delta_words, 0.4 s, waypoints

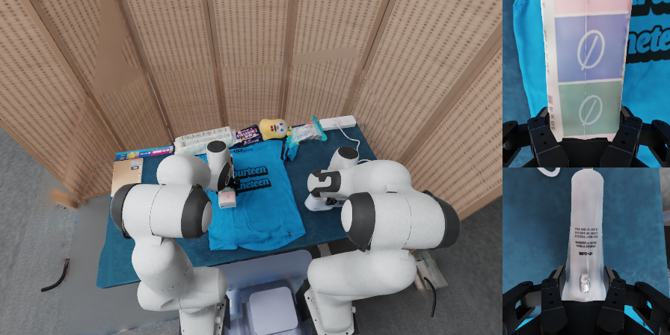R 319 1075 563, 0 100 -1, -5 -1 -100, 45. L -136 1079 600, 1 100 -1, 99 -1 11, 66. Camera 1186, -2 83 56, 100 2 0

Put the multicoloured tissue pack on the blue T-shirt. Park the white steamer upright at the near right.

R right 24 down 4 near 4 ccw 1 close 40 L right 60 down 10 away 20 tipaway 1 ccw 1 tipleft 1 close 40
